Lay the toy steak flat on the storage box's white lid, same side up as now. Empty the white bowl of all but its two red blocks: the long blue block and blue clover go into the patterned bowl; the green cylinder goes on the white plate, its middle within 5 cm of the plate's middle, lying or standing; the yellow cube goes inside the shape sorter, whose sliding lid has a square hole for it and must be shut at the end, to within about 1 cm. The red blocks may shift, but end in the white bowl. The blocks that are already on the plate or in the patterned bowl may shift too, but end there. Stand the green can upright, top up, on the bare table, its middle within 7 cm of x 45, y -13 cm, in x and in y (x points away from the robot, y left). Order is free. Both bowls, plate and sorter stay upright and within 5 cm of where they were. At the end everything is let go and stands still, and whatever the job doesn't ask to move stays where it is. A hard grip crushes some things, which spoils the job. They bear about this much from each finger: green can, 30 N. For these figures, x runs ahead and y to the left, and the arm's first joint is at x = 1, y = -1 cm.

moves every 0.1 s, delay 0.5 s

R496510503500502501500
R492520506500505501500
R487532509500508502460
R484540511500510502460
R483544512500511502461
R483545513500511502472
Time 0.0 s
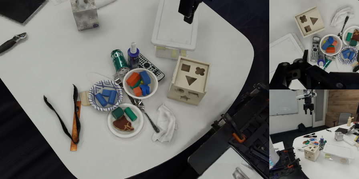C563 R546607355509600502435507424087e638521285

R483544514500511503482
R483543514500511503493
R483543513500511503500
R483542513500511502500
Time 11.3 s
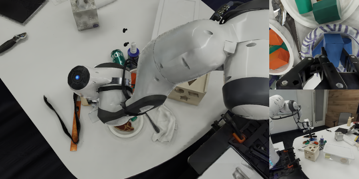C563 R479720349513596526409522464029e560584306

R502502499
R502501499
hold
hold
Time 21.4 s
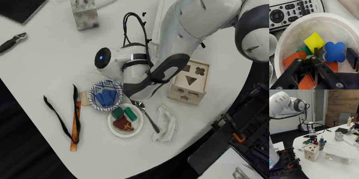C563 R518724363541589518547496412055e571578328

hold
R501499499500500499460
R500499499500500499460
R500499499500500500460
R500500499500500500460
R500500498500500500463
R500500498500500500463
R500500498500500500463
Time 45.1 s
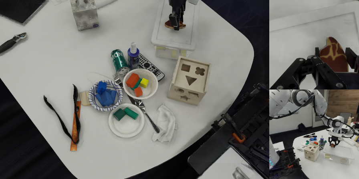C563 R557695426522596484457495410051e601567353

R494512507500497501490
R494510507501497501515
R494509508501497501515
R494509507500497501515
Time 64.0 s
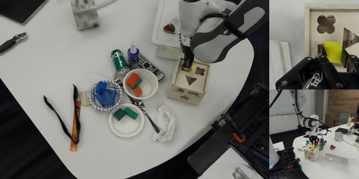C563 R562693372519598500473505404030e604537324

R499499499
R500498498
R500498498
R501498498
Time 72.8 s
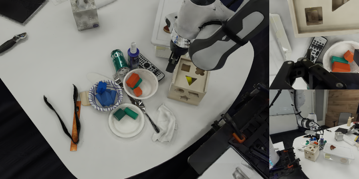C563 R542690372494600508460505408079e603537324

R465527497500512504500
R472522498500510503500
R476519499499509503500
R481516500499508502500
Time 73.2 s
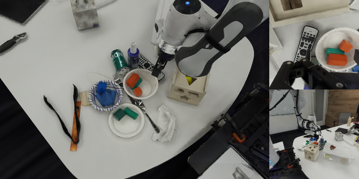C563 R530695369491599507451502413079e596543325

R483513500500508502500
R485511500500507502500
R487509498500506501500
R489508498499506501500
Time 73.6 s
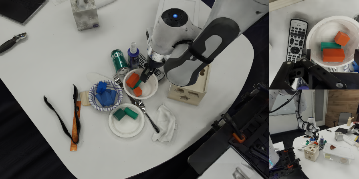C563 R522701367488599508444500417079e589549326

R490508499499505501500
R491507499499505501500
R492507499499505501500
R494506499499505501500
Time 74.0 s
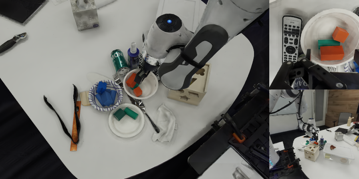C563 R517705367486599509440499420079e585553326

R495504499500504501500
R497502499500504501500
R498501499500503500500
R499501498499503500500
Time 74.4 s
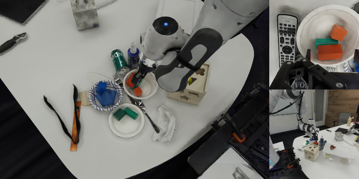C563 R514708367485598509438498422079e583555326

R499500499499503500500
hold
hold
hold
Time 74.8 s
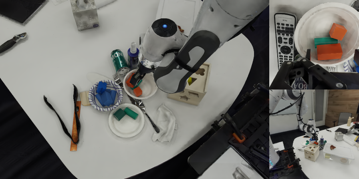C563 R513709367484598510437498422079e582557326

hold
hold
R498512500500501499500
R495523502500502498500
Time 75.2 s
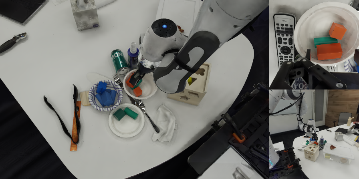C563 R513709367484598510435497424079e582557326

R493533503500503498500
R492537505500503498500
R492533506501502498500
R493527507
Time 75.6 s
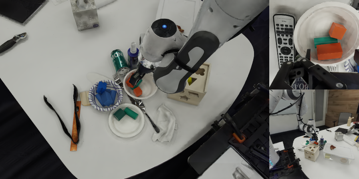C563 R513709367484598510435497424079e581557326

R494522507
R496514506
R497511505
R498510505
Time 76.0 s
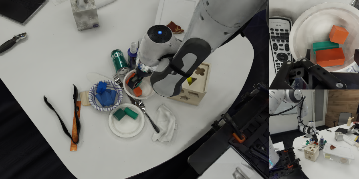C563 R511717367486599509433498426079e578563327

R498507504
R499507504
R499508503
R499507503
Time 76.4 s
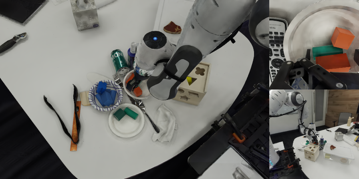C563 R510723367487599510432498426079e575569328

R500508503
R500508502
R500506503
R500504503
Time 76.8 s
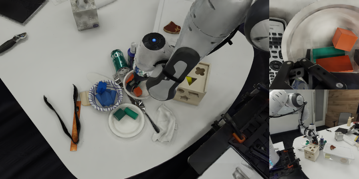C563 R510726368488599509432499427079e574571328

R500502503
R499500503
R499500503
R500500502
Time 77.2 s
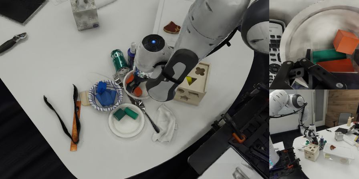C563 R510728368488599509432499427079e573573329

hold
hold
R501500500500500500460
R501500500500500500460
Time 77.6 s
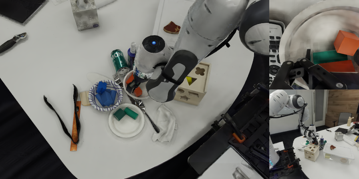C563 R510728368488599510432499427079e573574329

R501499500500500500460
R501499500500500500460
R501500499500500500460
R501500499500500500460
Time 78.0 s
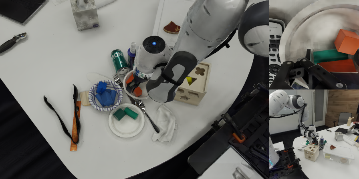C563 R510729369487599511432499427078e573574328

R501500499500500500460
hold
hold
hold
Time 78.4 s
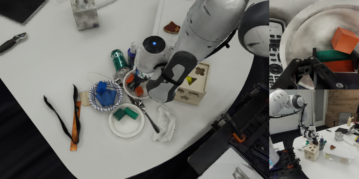C563 R510729369487599511432499427060e573574328

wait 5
R504498497
R508497495
R511497493
R514497492
R515496491
R514496492
R514496492
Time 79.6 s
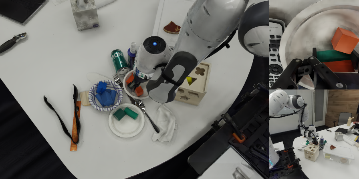C563 R510729369487598511432499427060e573574328

R514496492
R514496492
R511496494
R509496495
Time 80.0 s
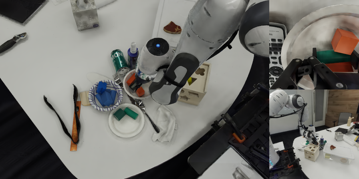C563 R511729367486598512432499427060e573573328

R507496496
R506496497
R505496497
R505496497
